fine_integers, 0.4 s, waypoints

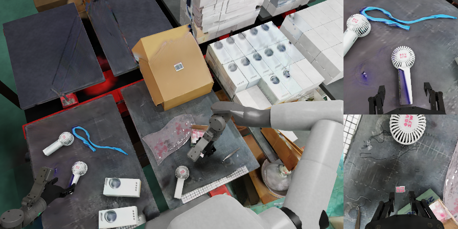R 332 -182 43, -11 24 -96, 90 43 0, 27. L 448 395 79, 48 -43 -76, -66 -75 0, 72. Camera 121 66 1043, 39 -18 -90, -42 -91 0
33159,-18223,4330,-15564,-24577,-2061,2727,44769,39474,7855,25623,-9729,9382,7240

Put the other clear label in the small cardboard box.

32599,-17586,1075,-15758,-24627,-1854,2754,44748,39470,7856,25617,-9721,9381,7240
